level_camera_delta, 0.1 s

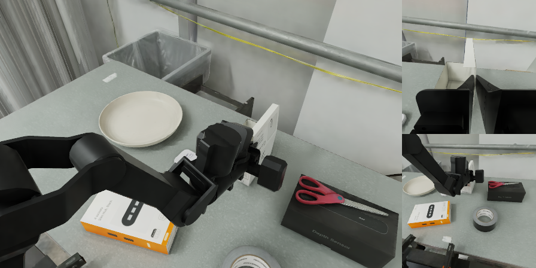R 113 435 412, 58 27 77, 81 -10 -58, 1. Camera 581, 0 70 72, 100 0 0

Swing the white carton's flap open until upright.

R497500491510502514499
